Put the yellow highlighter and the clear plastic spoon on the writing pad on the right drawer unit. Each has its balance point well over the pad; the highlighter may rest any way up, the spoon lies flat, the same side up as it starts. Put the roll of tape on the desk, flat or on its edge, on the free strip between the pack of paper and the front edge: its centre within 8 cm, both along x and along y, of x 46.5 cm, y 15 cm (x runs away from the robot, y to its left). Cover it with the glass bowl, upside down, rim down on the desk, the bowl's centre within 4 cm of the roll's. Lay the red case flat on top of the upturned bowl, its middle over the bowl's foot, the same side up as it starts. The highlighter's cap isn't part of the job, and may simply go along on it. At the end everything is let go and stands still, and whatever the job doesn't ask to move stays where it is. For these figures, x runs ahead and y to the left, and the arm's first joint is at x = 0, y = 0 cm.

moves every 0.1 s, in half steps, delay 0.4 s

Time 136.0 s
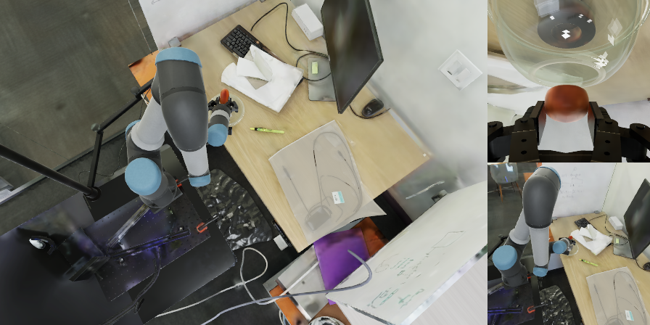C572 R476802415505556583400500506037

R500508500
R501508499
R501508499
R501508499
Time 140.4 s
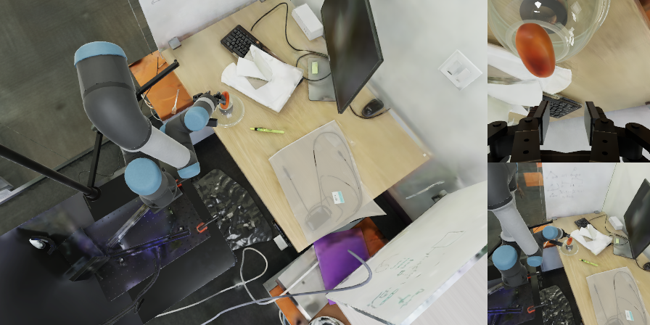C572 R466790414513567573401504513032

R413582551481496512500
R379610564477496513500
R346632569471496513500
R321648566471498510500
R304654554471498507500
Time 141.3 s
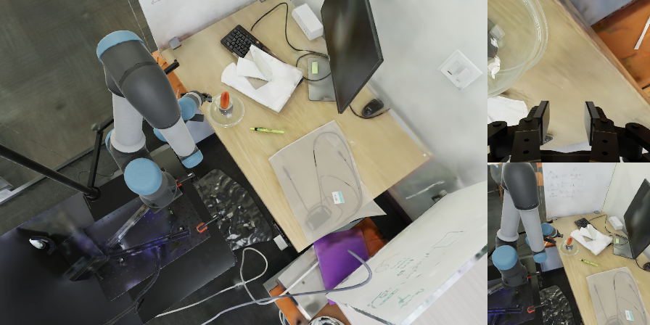C572 R443810425505578563401498511032

R417558496
R453534497
R476518498
R490508501
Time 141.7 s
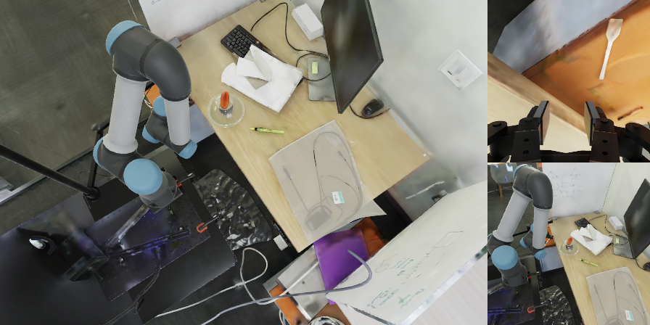C572 R421826427505583556401499511032

R496504501
hold
hold
hold
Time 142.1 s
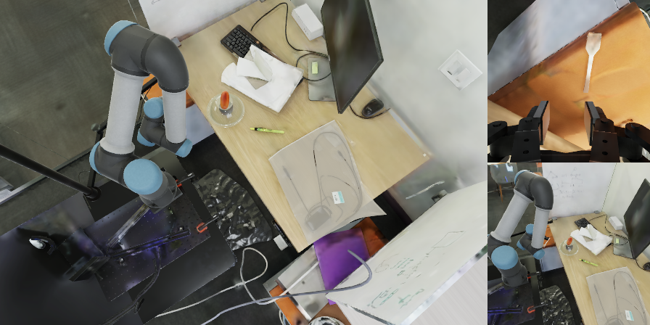C572 R416829426506583555401499511032

R501514513
R497546541497500500500
R490594577
R476642610494500500500
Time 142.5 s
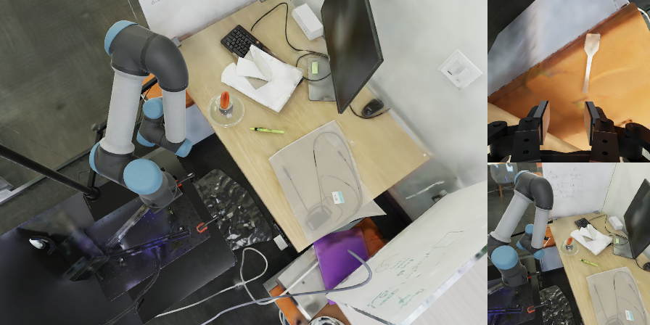C572 R415830426506583555401499511032

R461676629
R450684626
R452660602496502501500
R462614568
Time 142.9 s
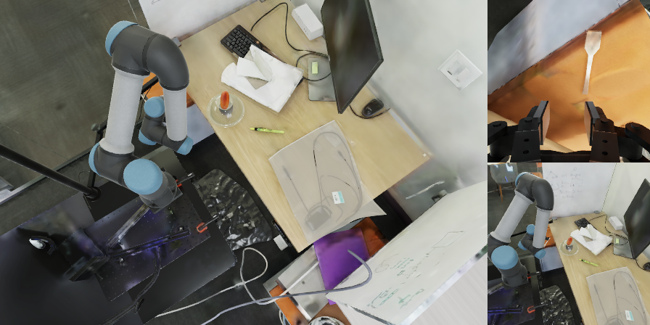C572 R415836432506583555401500511032

R476570539
R488538519
R494518508
R497508503
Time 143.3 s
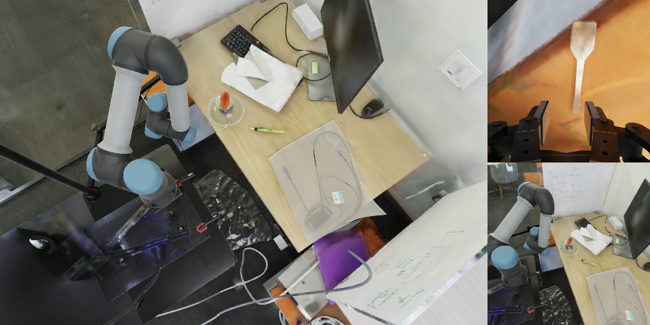C572 R410857447506584553401500512032

R499504501
R499502499
hold
hold
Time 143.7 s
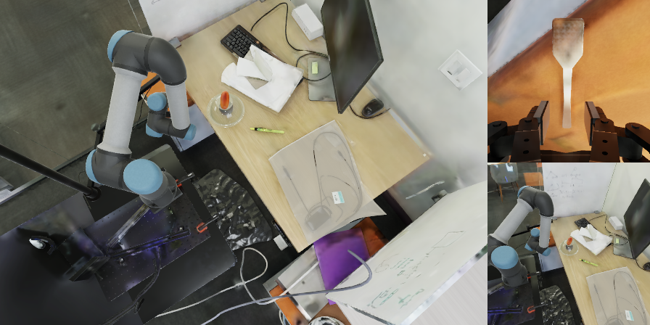C572 R408861449506585553401500512032

hold
hold
R501500501
R503502503
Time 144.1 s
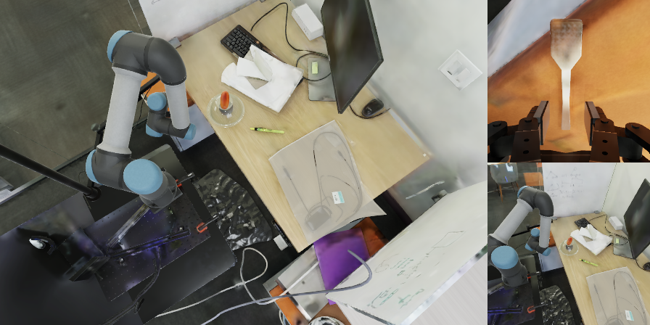C572 R408862449506585553401499512032

R503504506
R503506506
R503508509
R503510509500498497500
R503512509
R503510509
R503510509
R501508507
R501508504
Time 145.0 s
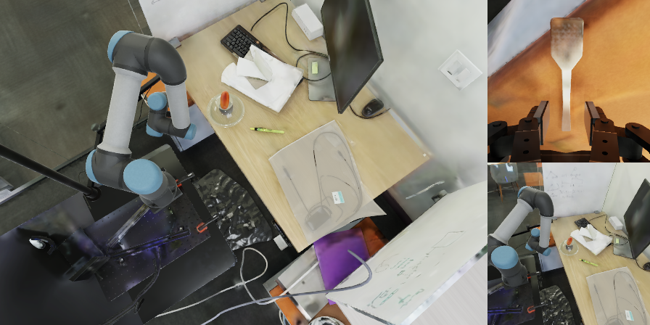C572 R408863450506585553401500512032

R501508504
R500508503
R500508503
R500508503
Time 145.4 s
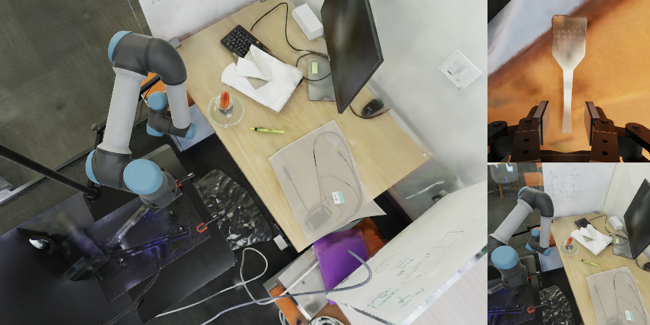C572 R408863451507585553401500512032

R500506503
R500506503
R500504503
R500504503
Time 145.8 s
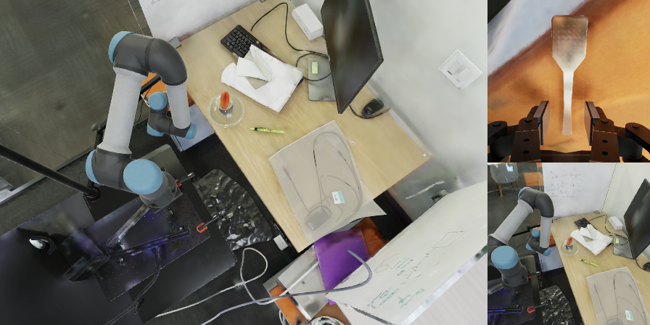C572 R408864451507585553401501512032

R500506503
R500506503
R500508503
R500506503
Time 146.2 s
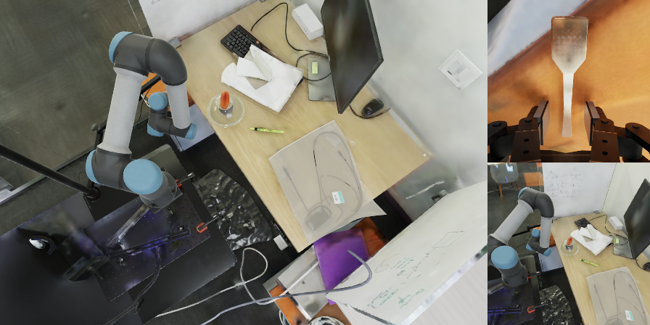C572 R408865451507585553401501512032

R501504501500500500493
R500504500499500501493
R500502497499500501493
hold
R500494492499500501472
R500490492499502501475
R500492492499502501475
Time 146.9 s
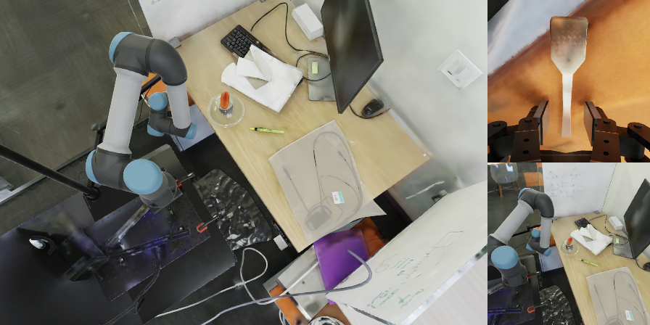C572 R408865452507584553401500511028

R500492494500502500475
R501494499500500500483
R501494501500500500483
R501494501501500499483
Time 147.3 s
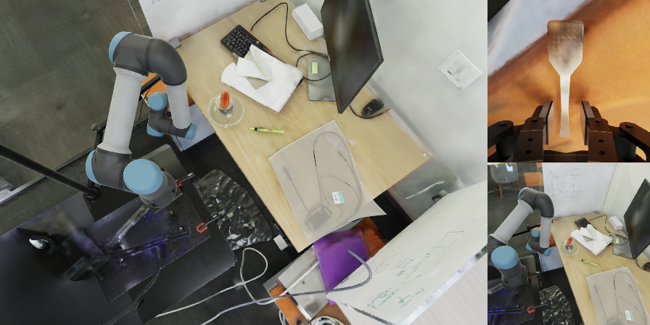C572 R408864451506585553401500512017

R501494501
R501496501
R501496501
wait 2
R499500501
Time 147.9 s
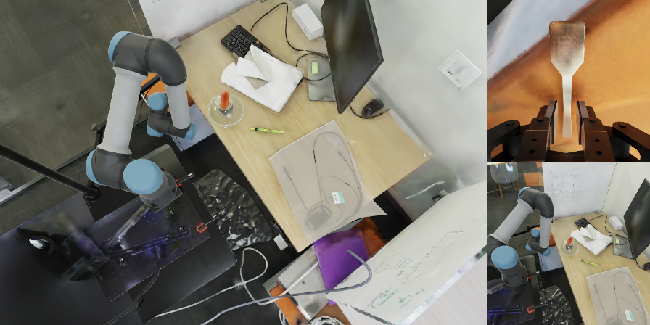C572 R408864450507585552401500512017

R500502503
R500504503
R500500500
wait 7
R505470479499500501490
R509440459494500503490
R528414427488500508490
R546400403480500513490
R562394382477500519490
R571392371472500523490
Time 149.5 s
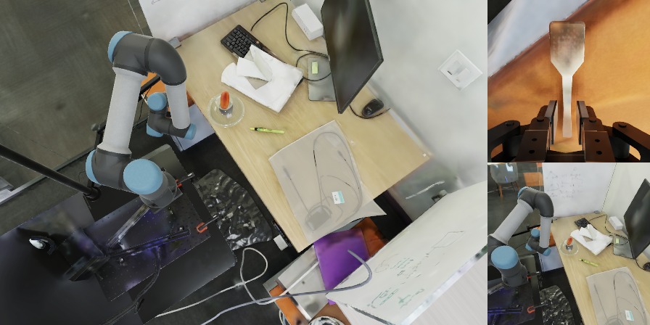C572 R408862449507585553401501512017

R556418396479500519490
R558418395481500521490
R561416392481500521490
R569406384482500522490
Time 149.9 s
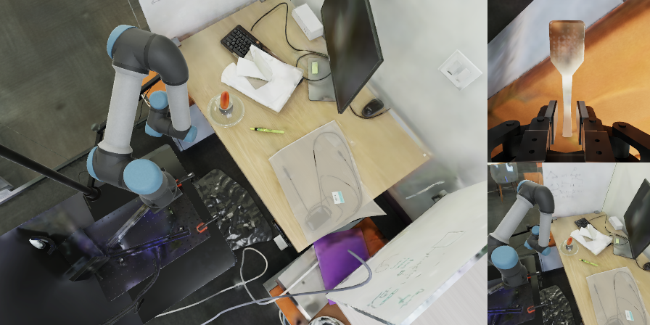C572 R414850438502589546401496512017

R577396377482500522490
R581392373487500521490
R562416402491500517490
R564416402494500517490
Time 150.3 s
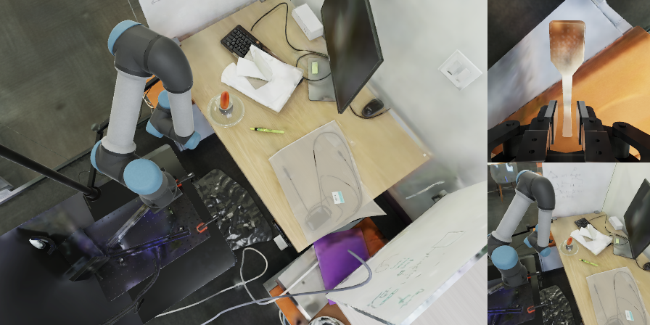C572 R422839425494592538401489512017

R569416401497502514490
R579408391499502514490
R588400383504504513490
R592396379507506510490
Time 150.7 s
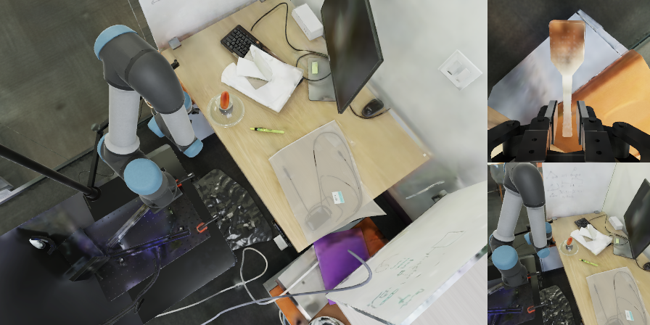C572 R431827412487594532402482513017

R569420406507504507490
R570418405510506505490
R571416404511508503490
R577406392516512499490
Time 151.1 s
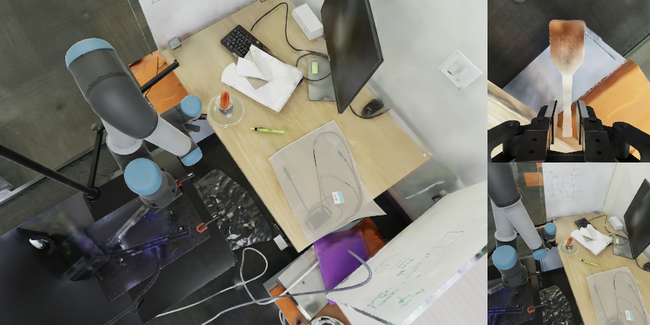C572 R442816399483593532404477514017

R585398383517514498490
R587392376521518494490
R566416403516514493490
R563414400517516492490
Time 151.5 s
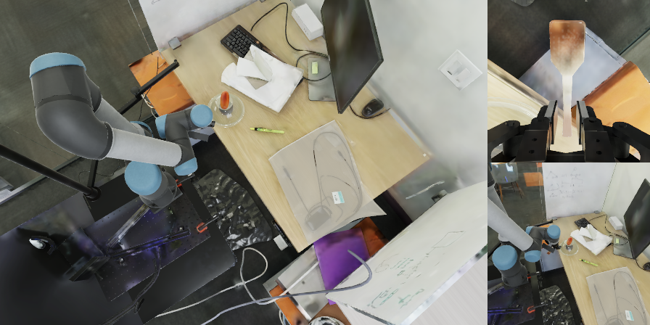C572 R451806387482591537405475516017

R559410396517520489490
R564402383519524485490
R563392371519530482490
R548414398515524486490
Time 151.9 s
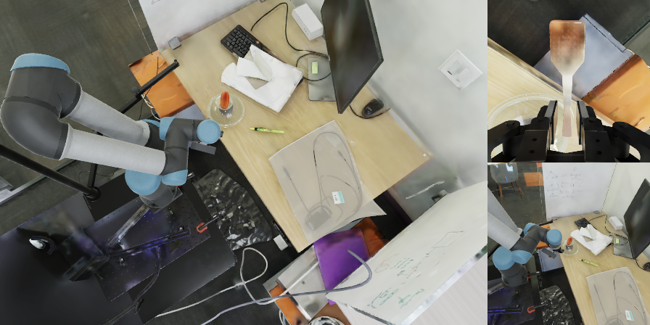C572 R460794373486589544405475520017

R545412393515526484490
R542410387515530484490
R544402374516534479490
R533420398512528483490
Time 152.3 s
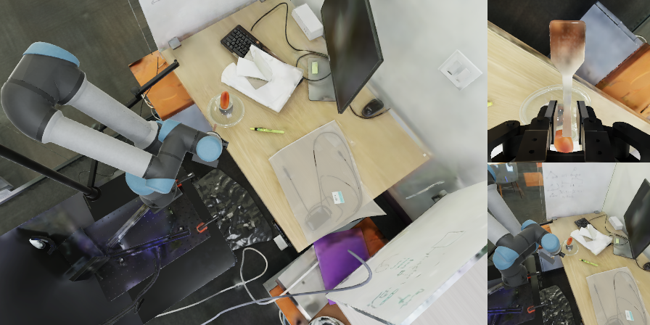C572 R468783360496586552406479527017

R522442427509522486490
R513466458504512493490
R508482479502506496490
R505490490
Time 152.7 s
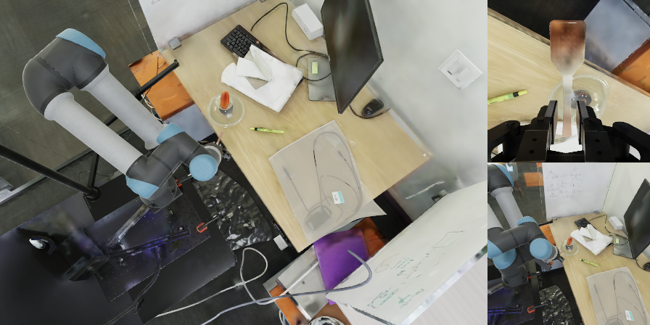C572 R473773346508582556409484537017

R503494494
R501496499
hold
hold
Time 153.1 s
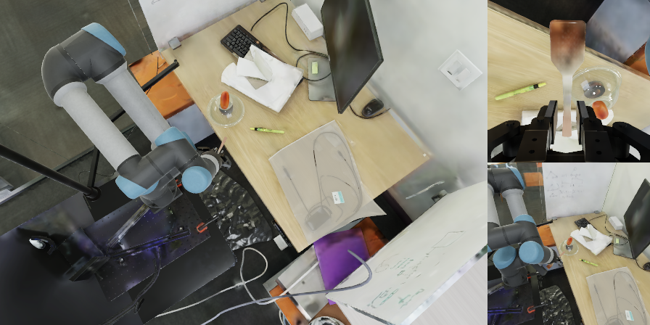C572 R474769341514581557410486542017

R503498497
R510494488
R525486471500502500490
R543476449
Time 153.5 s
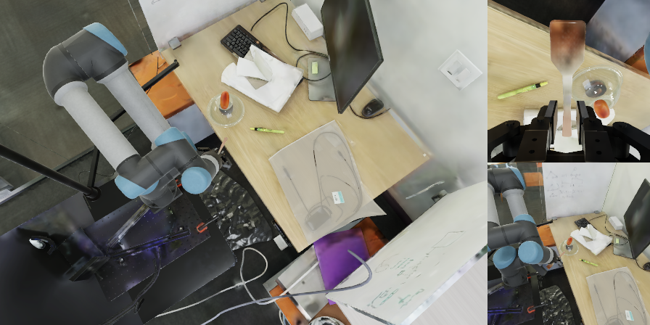C572 R474768341514581557410486542017

R564468424499504499490
R584462400497506497490
R605462375496508498490
R624466349494508497490
R644474325494508497490
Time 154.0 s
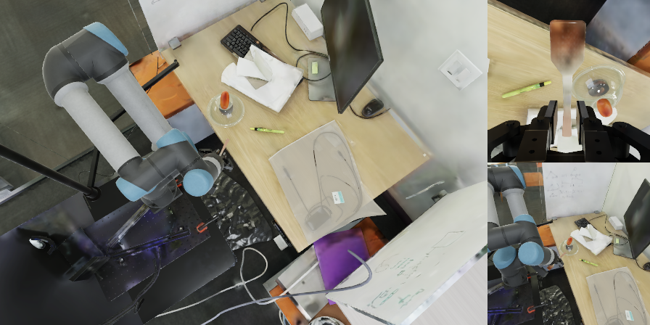C572 R478766337515581557410486542017

R660490302494510497490
R628498340497508497490
R636516327497508497490
R645538313494508497490
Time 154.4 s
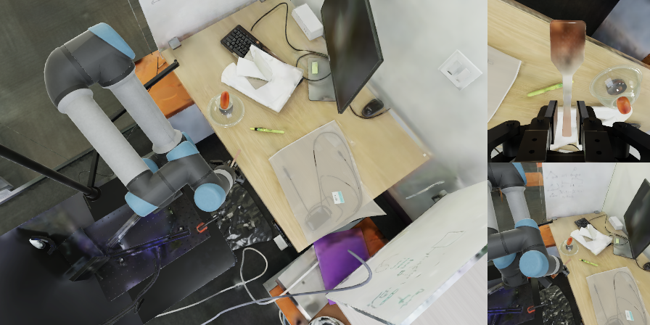C572 R491761322517582555412488545017

R665564287494508497490
R634560327494508497490
R641584311494508497490
R647612303494508497490
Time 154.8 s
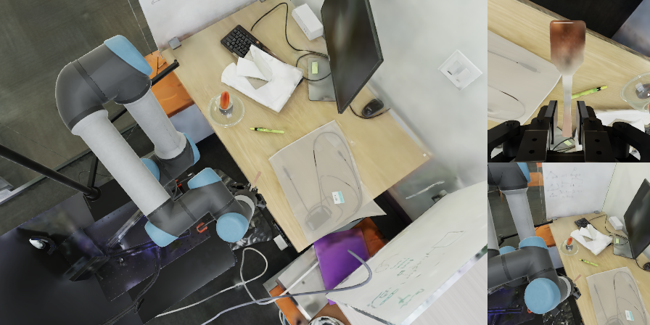C572 R507761300520582553413490548017

R616596343497508497490
R624626328496508496490
R628656321496508496490
R600632358497506497490
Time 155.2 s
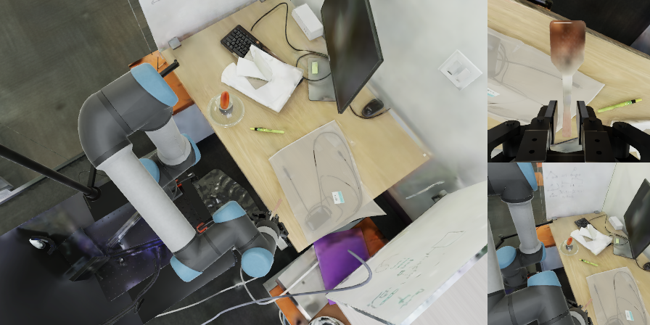C572 R525768277523583551415492551017

R605662348496508498490
R603686347496508498490
R581654381496508498490
R581680376497508497490
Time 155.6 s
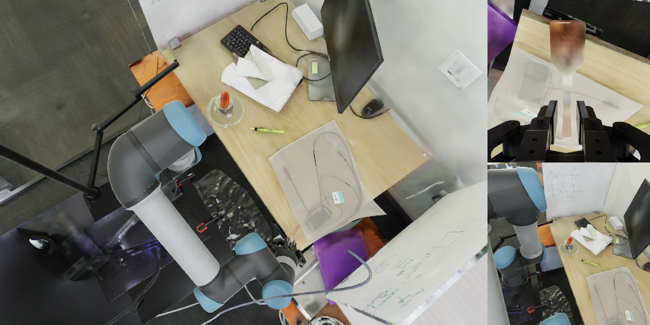C572 R540783256526583549416495554017

R577700380496508496490
R575722381496508496490
R556680410497506497490
R548686420497506497490
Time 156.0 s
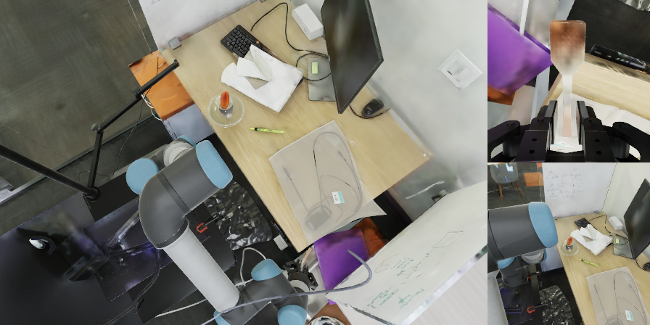C572 R552802240528584546418496557017

R539682431496506498490
R535682438496506498490
R529672446
R521648458
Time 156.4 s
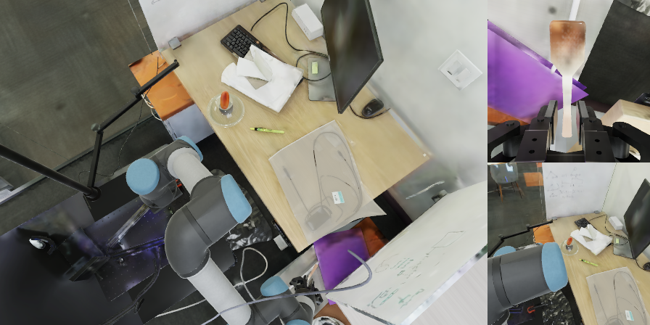C572 R560825227531584544419499559017

R512612472
R508576485
R502548493
R500528497
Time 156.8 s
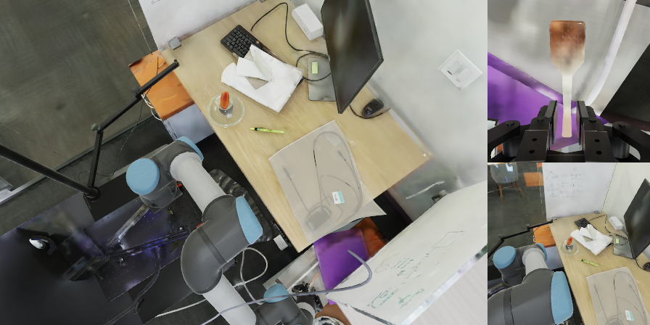C572 R564845219533585542421500561017

R500518500
R499512501
R499508501
R499508501
